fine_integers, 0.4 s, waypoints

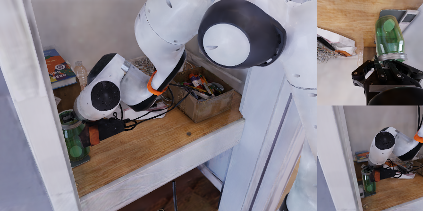R 667 283 160, 75 -2 -67, 2 100 0, 19. Camera -81 509 756, 64 -48 -60, -60 -80 0
66669,28278,15982,271,23003,-121,1900

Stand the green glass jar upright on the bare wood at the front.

66450,27987,18607,240,23040,-190,0
